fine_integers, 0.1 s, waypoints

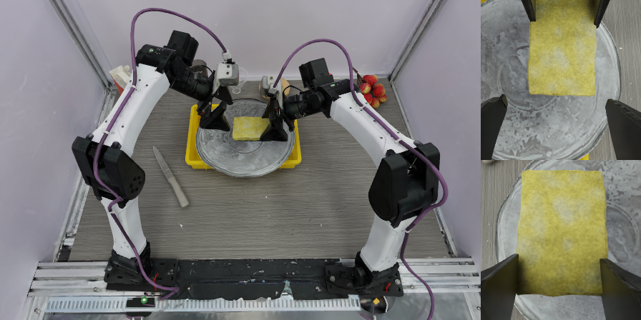R 370 -25 202, 0 88 -48, 100 0 -1, 66. L 376 71 256, 1 -82 -58, -100 -1 0, 84. Camera -115 2 853, 50 5 -87, 5 -100 -3
36986,-2504,20164,-15710,-15578,-9229,6581,37551,7137,25576,16603,-16359,8564,8372

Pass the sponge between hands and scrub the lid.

36987,-2534,20128,-15772,-15608,-9183,2339,37194,7037,25583,16481,-16257,8501,8420
